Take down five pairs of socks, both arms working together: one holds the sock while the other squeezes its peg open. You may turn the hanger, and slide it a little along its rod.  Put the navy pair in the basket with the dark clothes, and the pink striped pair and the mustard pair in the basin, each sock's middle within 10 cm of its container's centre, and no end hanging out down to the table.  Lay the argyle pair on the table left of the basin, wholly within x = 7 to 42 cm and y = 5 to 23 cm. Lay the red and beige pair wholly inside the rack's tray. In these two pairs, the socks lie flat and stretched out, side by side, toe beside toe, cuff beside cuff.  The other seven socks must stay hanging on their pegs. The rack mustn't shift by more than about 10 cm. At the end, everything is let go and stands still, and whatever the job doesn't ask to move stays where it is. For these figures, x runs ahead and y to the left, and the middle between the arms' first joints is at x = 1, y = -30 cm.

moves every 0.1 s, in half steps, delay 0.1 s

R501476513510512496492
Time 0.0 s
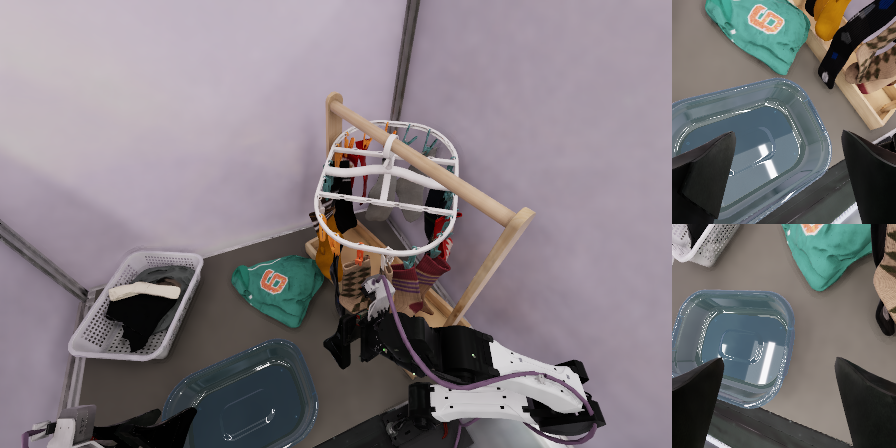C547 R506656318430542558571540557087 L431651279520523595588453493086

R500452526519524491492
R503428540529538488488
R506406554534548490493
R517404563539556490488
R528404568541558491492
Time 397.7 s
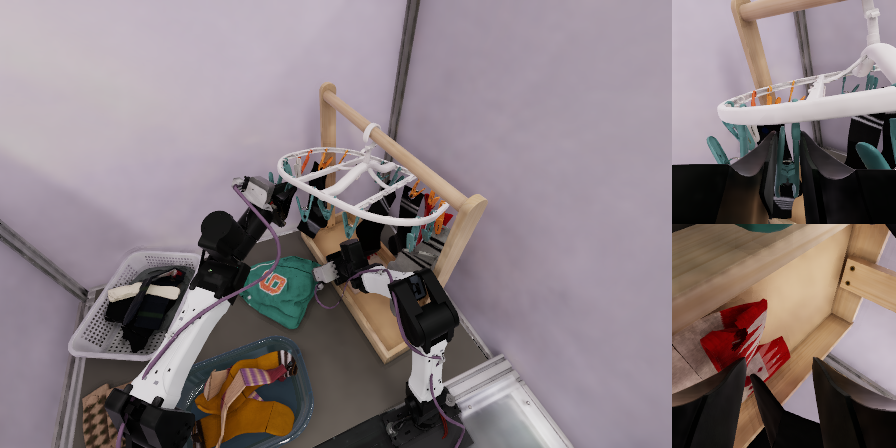C547 R508710407466569564468427561052 L477610384553467578585519451016

R512480496475546518500
R515490495474550522506
R510492496474550526500
R505494498474550526506
R503500499473550528500
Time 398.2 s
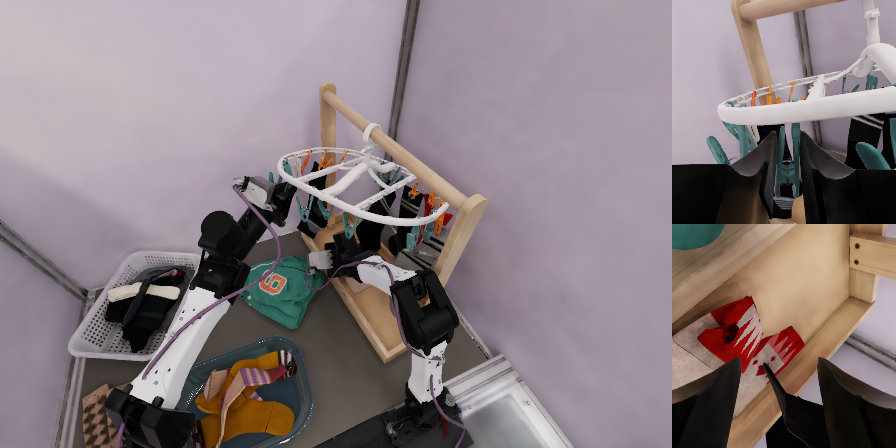C547 R509706406472574562494435575059 L477610384553467578585519451016

R503506499471550527506
R503512497471550527500
R504514495470550524506
R505510498470550524500
R504508500471550527506
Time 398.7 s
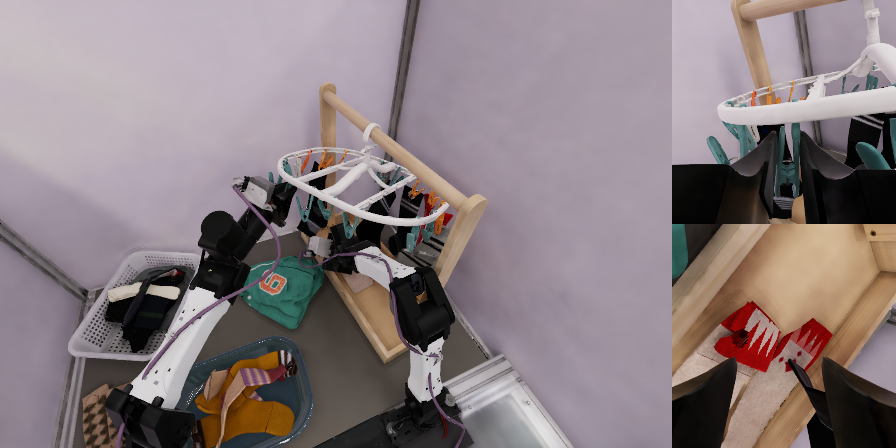C547 R508706405474578557523448582068 L477610384553467578585519451016

R505508498471550527500
R506510496471550527506
R507510499469550528500
R506510500471550529506
R504510500471548529500
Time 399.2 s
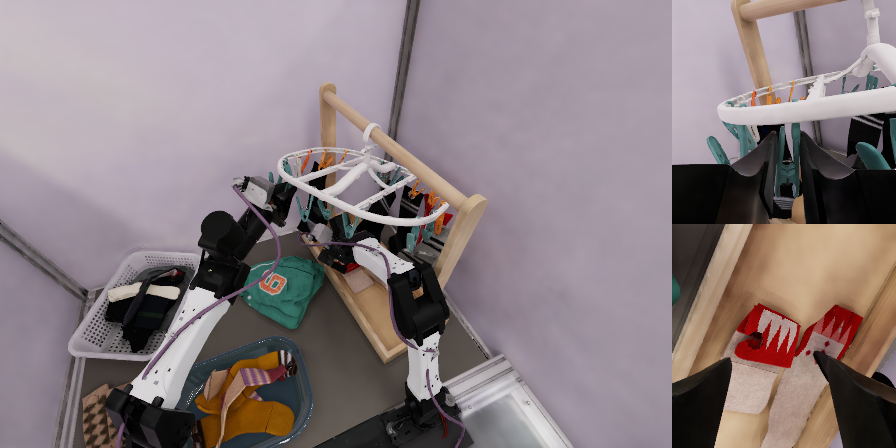C547 R509706405476582552551465579075 L477610384553467578585519451016

R502510496471548529506
R500508496471548529500
R499508497469546528507
R501508498469546528505
R503518508469538522505
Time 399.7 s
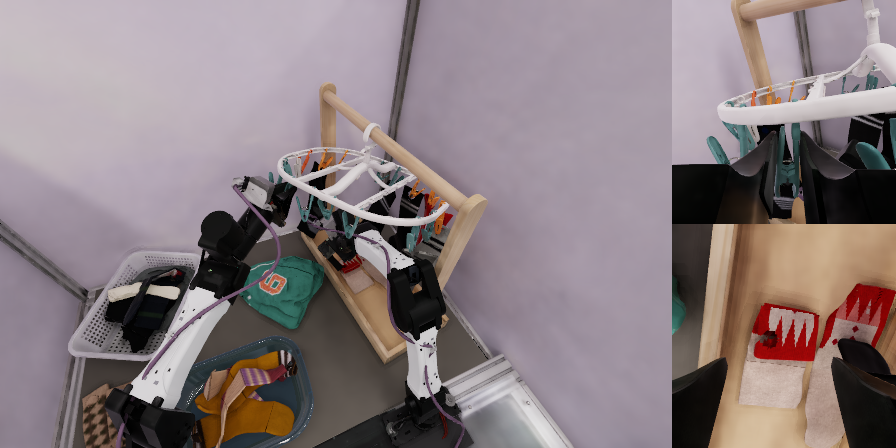C547 R509706404475585546572485568083 L477610384553467578585519451016

R507528514470530516500
R508526512476520510500
R511528511481512503500
R510522508485506500500
R505518515488502497500
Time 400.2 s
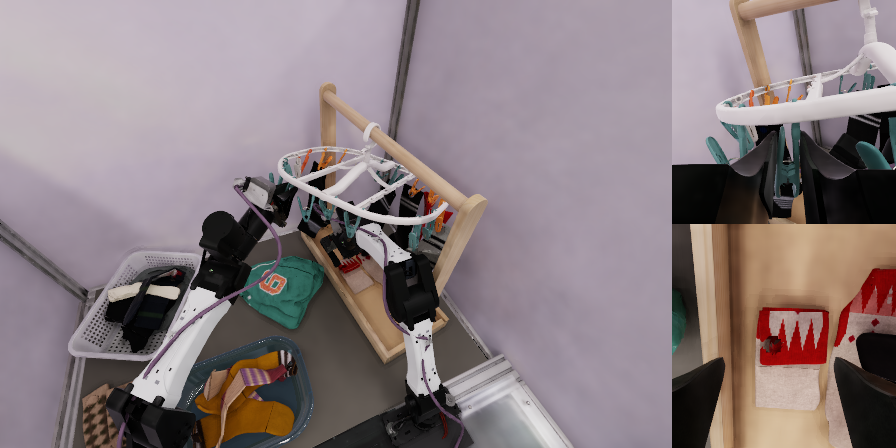C547 R510709406474589538581499559085 L478610384553467578585519451016

R508522518488502497500
R511526515489500495500
R514528514489500495500
R514524514489498495500
R512518514492498494500
